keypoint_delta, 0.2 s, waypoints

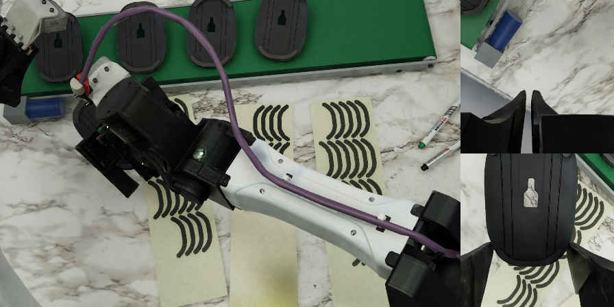R -202 711 312, -61 62 49, 65 3 76, 80. L -388 692 396, 19 97 15, 67 -1 -74, 8. Camera 852, -9 92 38, 100 9 0

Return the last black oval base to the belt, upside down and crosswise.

R556497529525515528529514493 L501499500497501504503501497
